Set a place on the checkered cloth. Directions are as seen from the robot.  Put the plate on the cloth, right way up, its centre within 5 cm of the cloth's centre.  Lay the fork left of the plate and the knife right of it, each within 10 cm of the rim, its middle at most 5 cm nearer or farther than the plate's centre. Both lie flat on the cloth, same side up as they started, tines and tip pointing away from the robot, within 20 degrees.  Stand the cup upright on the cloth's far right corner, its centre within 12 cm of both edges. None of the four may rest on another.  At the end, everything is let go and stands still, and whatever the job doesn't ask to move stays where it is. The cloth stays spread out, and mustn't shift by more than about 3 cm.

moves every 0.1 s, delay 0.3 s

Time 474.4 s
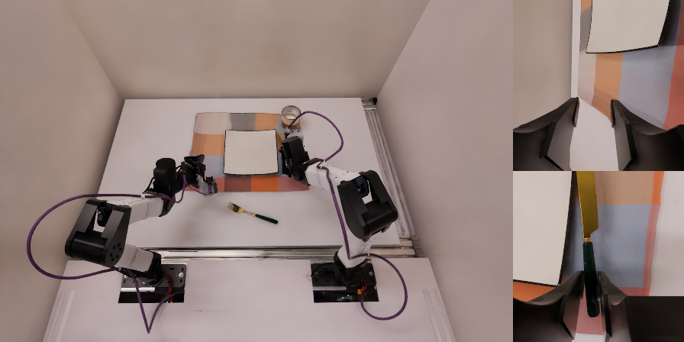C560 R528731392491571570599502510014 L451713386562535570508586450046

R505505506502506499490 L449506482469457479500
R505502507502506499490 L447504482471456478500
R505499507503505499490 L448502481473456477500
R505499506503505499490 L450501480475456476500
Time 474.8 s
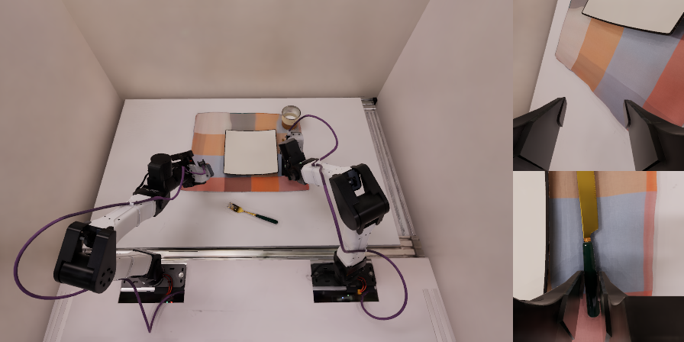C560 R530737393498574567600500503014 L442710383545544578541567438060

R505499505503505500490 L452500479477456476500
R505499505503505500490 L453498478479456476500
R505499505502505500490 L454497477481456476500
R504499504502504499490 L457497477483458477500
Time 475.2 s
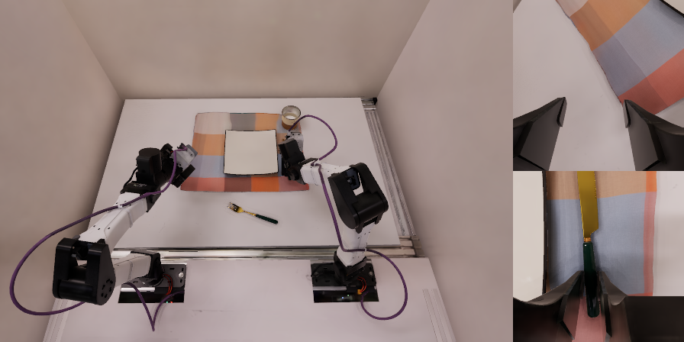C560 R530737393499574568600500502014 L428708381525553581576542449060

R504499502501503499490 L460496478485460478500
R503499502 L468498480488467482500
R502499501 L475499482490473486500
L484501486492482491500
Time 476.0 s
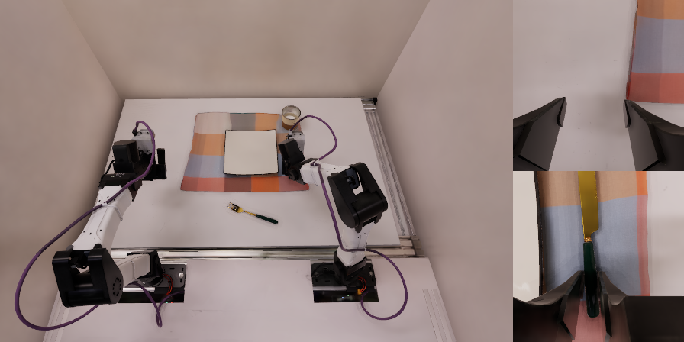C560 R531737395502572569600499498014 L410705374499566575600501500060

L491499494497496502500
L492498496498497502500
L495499497498498501500
L497499498
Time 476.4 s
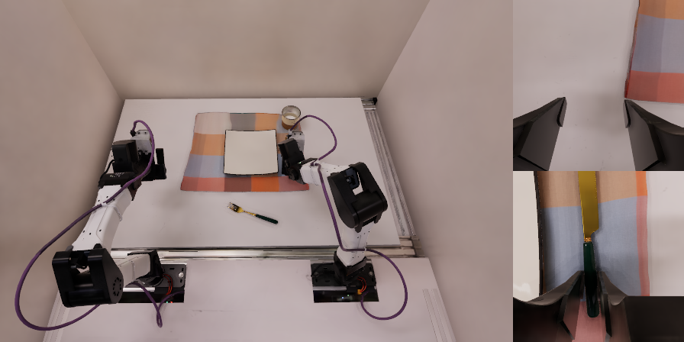C560 R531737395502572569600499498014 L410705374498567574600499504060

hold
hold
hold
hold
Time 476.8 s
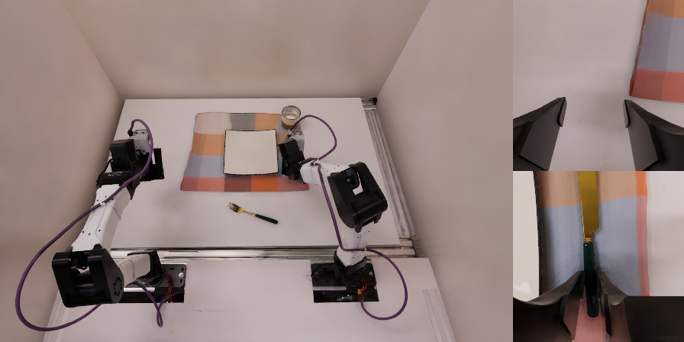C560 R531737395502572569600499498014 L408705373496569573600500506060

hold
R500500500500500501515
R500500500500500501515
R499500500500500501514
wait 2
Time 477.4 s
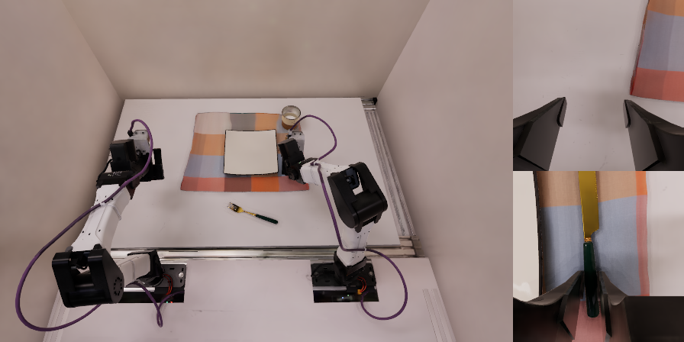C560 R531737395502572569600499498020 L408705372495569572600500506060

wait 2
R498491503502499501500
R497483505504500502500
R497470507507500504500
R497458507510500505500
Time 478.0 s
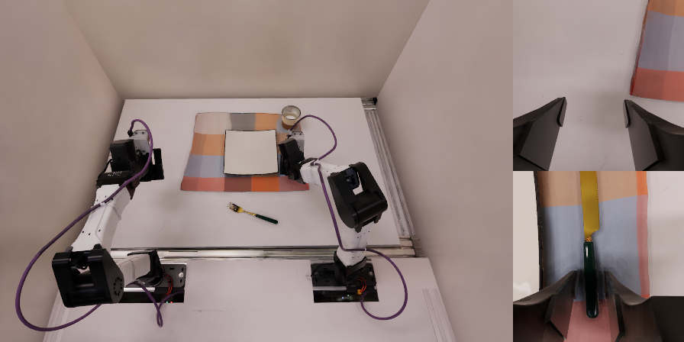C560 R531737395502573569600499498027 L408705372495569572600500506060

R495446501513497506500
R492440494515493507500
R484458471512481505506
R476483449508470501506
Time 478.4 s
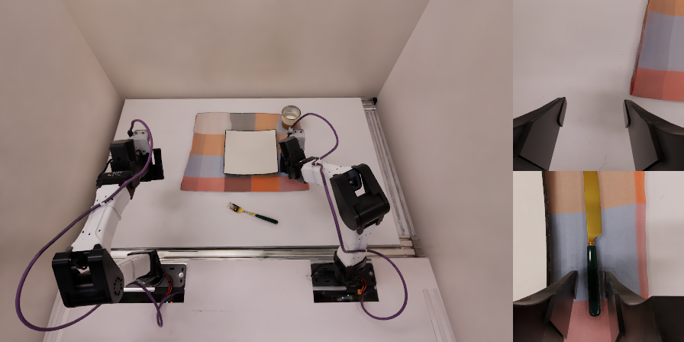C560 R530732396500569572600502498027 L408705372495569572600500506060

R468506432504460498505
R461513428503455497500
R460510429505453498500
R459507429507453500500
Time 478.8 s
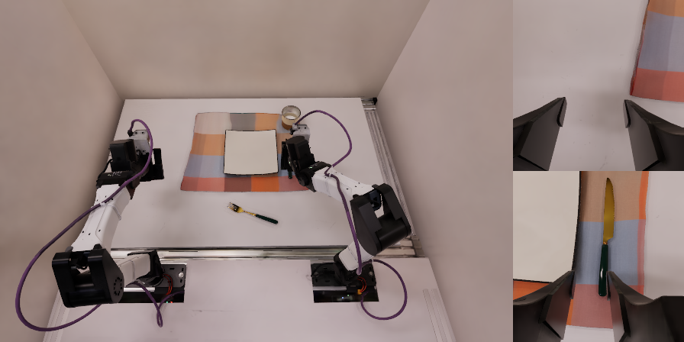C560 R527718389485560579599507513033 L408705372495569573600500506060

R459506428507452501500
R460508426507452501500
R464508431507455501500
R467509434506458501500
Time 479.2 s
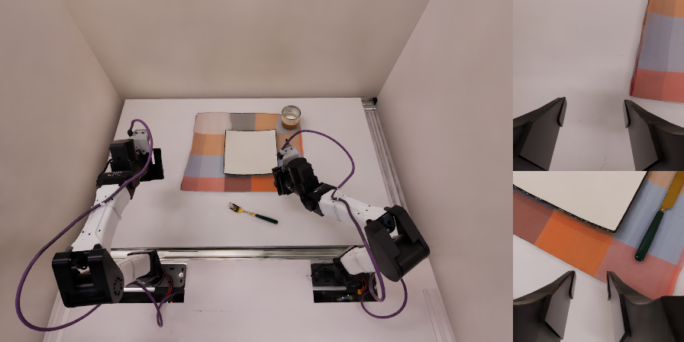C560 R517722369455559568585505552033 L408705373495568573600500506060

R474508446505465501500
R480507456504472502500
R489506471503481502500
R494505480502488501500
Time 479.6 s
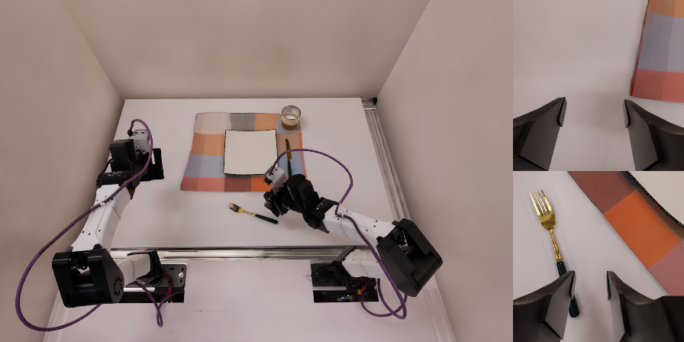C560 R507723351431556547558503582033 L408705373495568573600500506060

R497503487502492501500
R498504489501495501500
R498504490501495501500
R499504490501496501500
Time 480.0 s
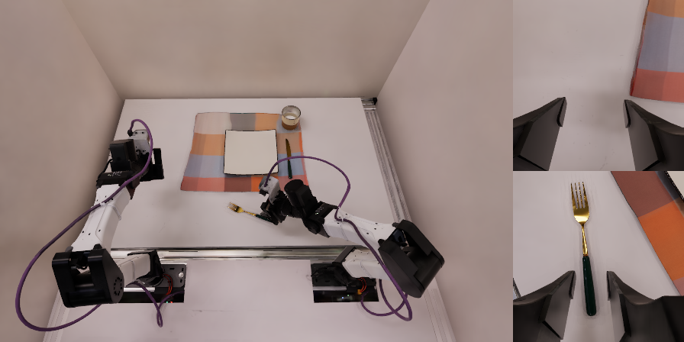C560 R503724344424554536544501590033 L408705373495568573600500506060

R499504491500496500500
R499502494
R499500498
hold
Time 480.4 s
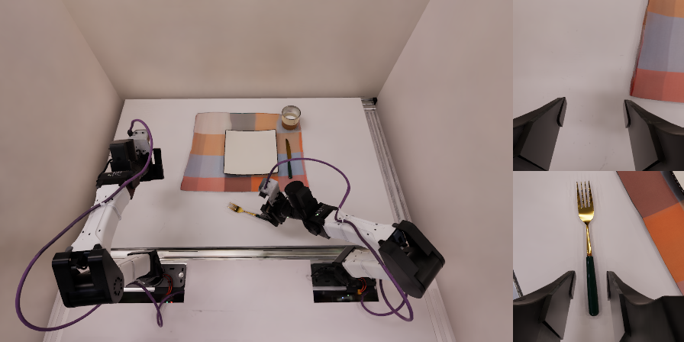C560 R503724343423554534541501591033 L408705373495568573600500506060

hold
hold
R498506502500499500500
R496510503500497500500
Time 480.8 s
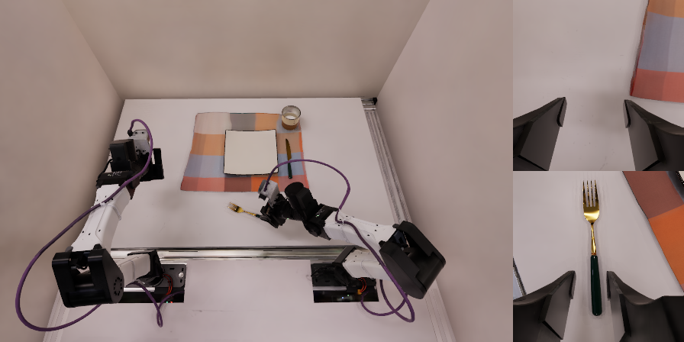C560 R503724342422553533539501592033 L408705373495568573600500506060

R494519504500495500500
R494526505499494499500
R496526505500496500500
R498522506
R498515506
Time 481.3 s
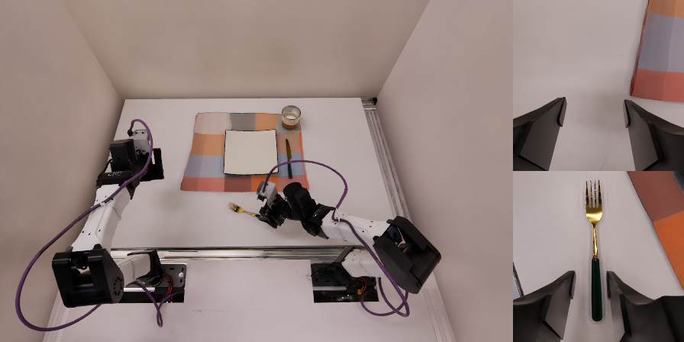C560 R501727342421554530536501593033 L408705373495568573600500506060

R499511507
R499509507
R500510506
R501511505
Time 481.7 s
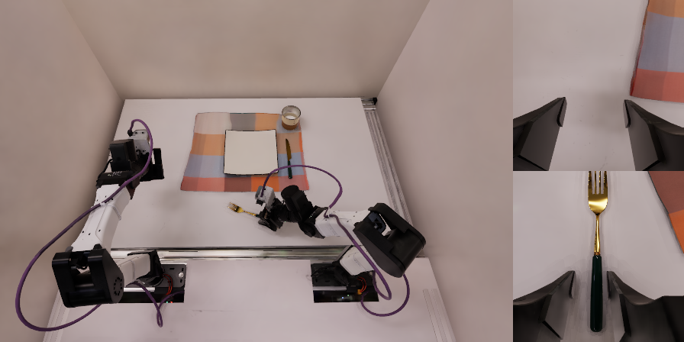C560 R501735341421555527533502594033 L408705373495568573600500506060

R501511505
R502509504
R504509503498502499500
R506509502498502498467
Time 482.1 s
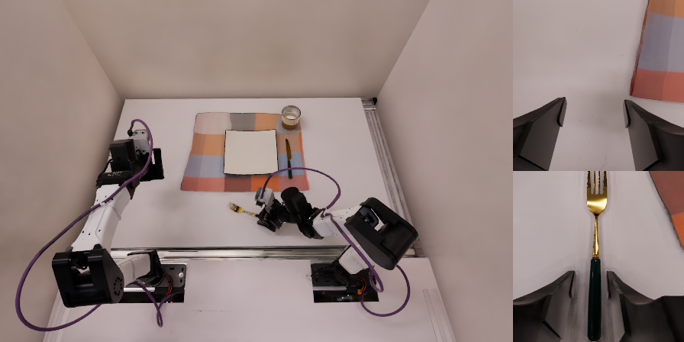C560 R500737342419552527532500595033 L408705373495568573600500506060

R506509501497502497467
R506509501497502497478
R506509501497502497489
R506509501497502497489
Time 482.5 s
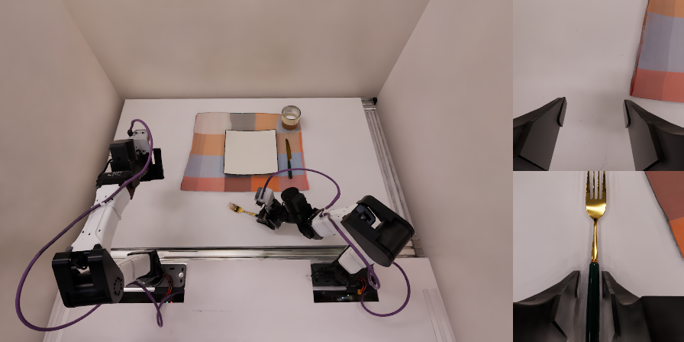C560 R499737343418551528532500595017 L408705373495568573600500506060

R505509500497502497489
R505503499497502497490
R505498499497502496490
R506487499497502496490
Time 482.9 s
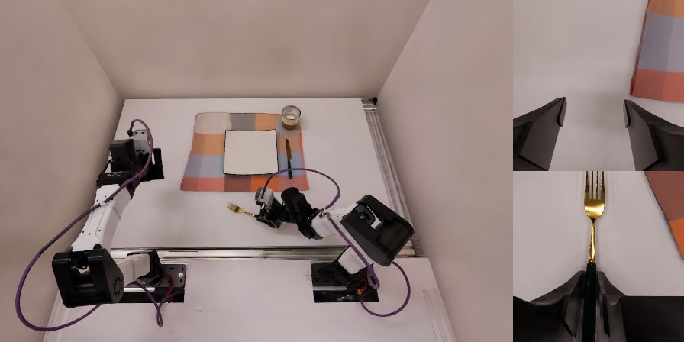C560 R499737343418550527532500595012 L408705373495569573600500506060

R505477500497502497490
R503466502499502498490
R498456506
R497456506
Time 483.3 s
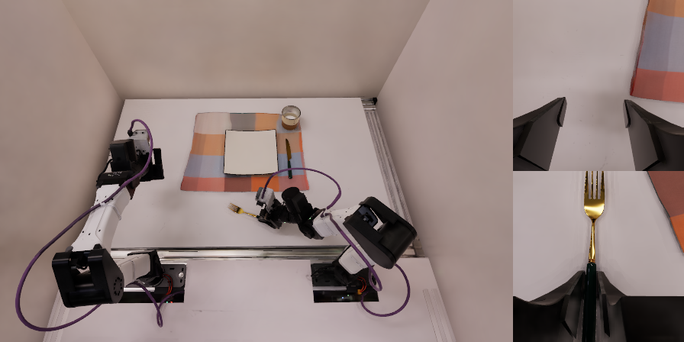C560 R500737342419552527532501595012 L408705373495569573600500506060

R497461506
R498474504
R499483504
R498486505
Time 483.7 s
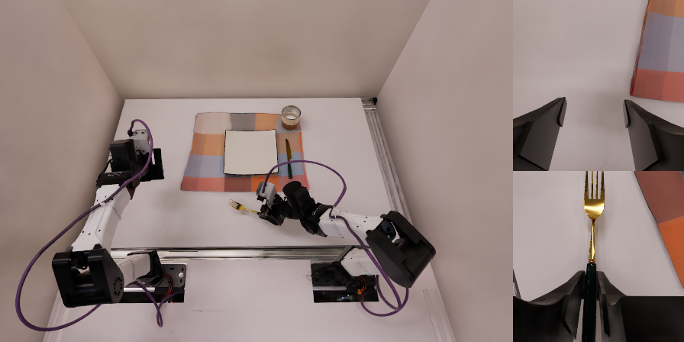C560 R501727342420553527532501595012 L408705373495569573600500506060

R496484507502501502490
R494481508503501503490
R493480509504501503490
R493481509504501503490
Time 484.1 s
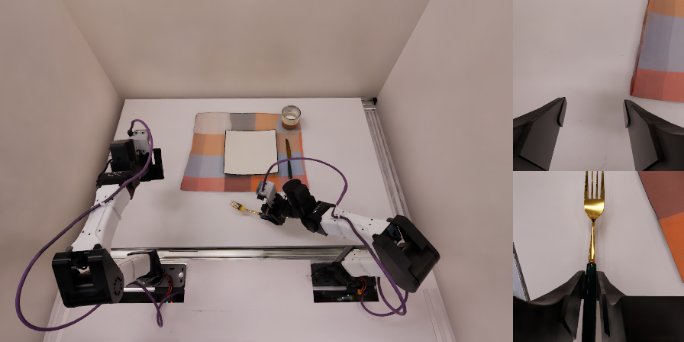C560 R502727341421556525532503595012 L408705373495569573600500506060

R496487506503501503490
R499495502
hold
hold
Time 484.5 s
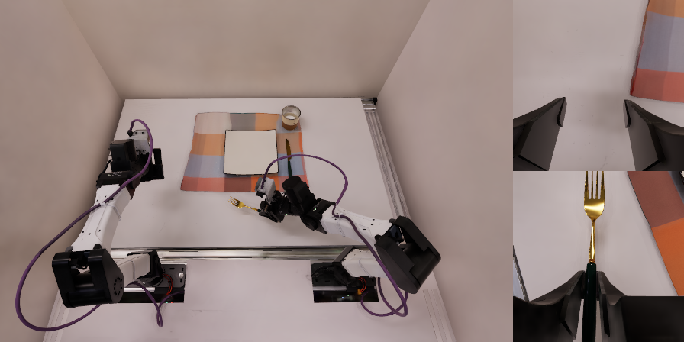C560 R500723343420554527533501594012 L408705373495569573600500506060

R501502499
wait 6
R500502499
R500502500
R501502500
R501502499
R501503499
R501502499
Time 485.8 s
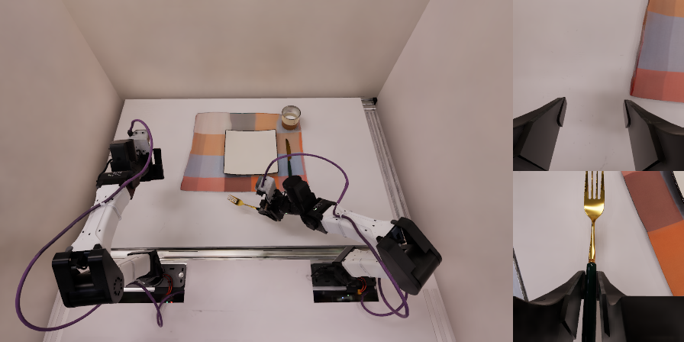C560 R500721343420553528533501594012 L408705373495569573600500506060

hold
hold
hold
R496495504500504500490
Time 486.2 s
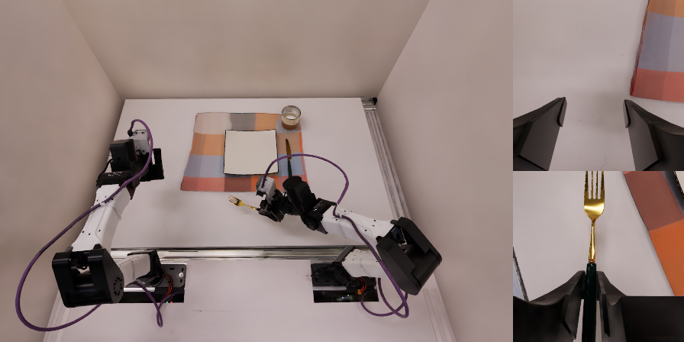C560 R500722343420553528533501594012 L408705373495569573600500506060

R493489508500507500490
R484484520500515501490
R474478530500520501490
R461477546500527502490
R455480557500532503490
R453486563501535504490
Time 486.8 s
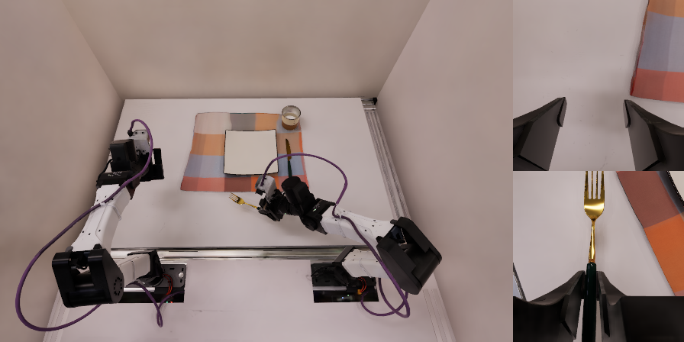C560 R500721345423554533540502591012 L408705373495569573600500506060

R454488564501537505490
R454487564502537505490
R454485564503537506490
R458486560503535505490
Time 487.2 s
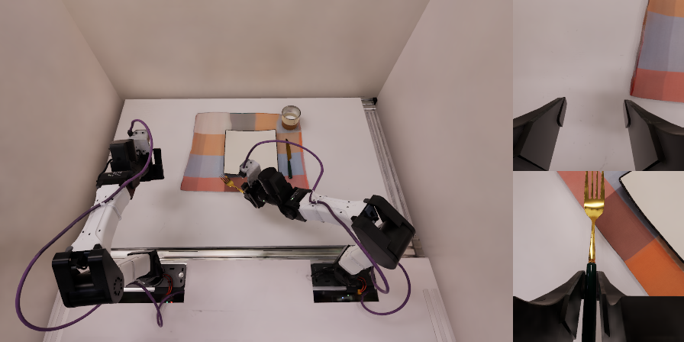C560 R487719359434556551562502578012 L408705373495569573600500506060

R464491554502534503490
R471497546501531501490
R474499541500529500490
R478502535500527499490
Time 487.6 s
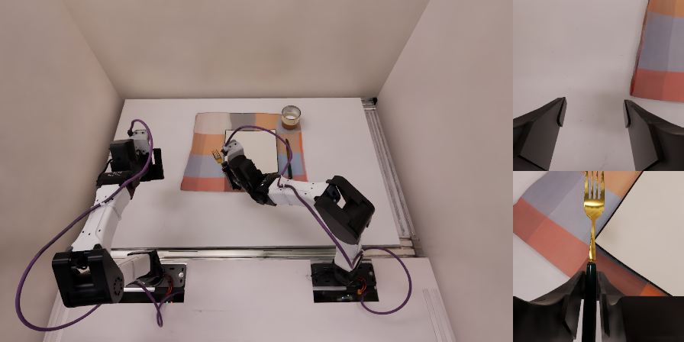C560 R472717378451551570583505555012 L408705373495569573600500506060

R481503531500525499490
R484506526500524498490
R486508523499522497490
R488510519499520497490
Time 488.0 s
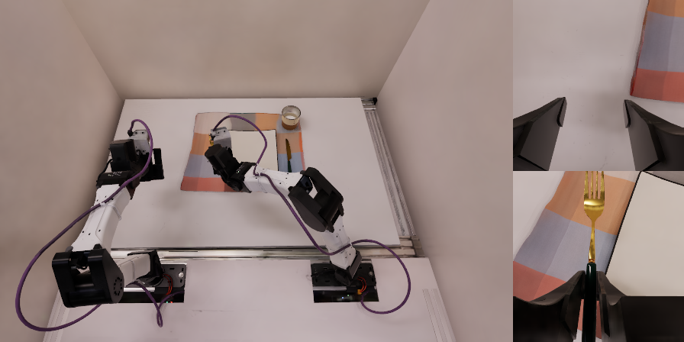C560 R462716392468549581594508532012 L408705373495569573600500506060

R491513515499519496490
R498524509499517494490
R500534504498515493490
R505541498497511491490
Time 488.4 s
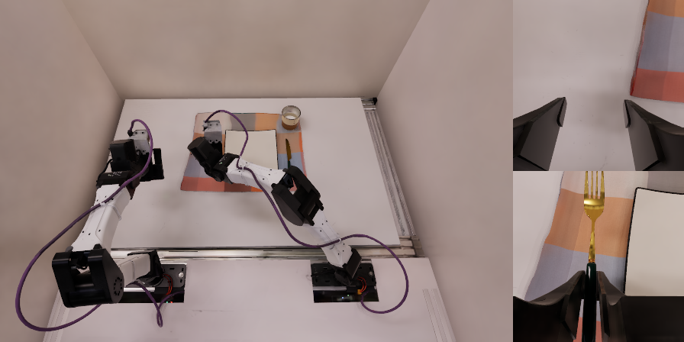C560 R455717401483548586598510514012 L408705373495569573600500506060

R506543496497508490490
R507534494497506490490
R505524495499504492490
R503514495500503494490
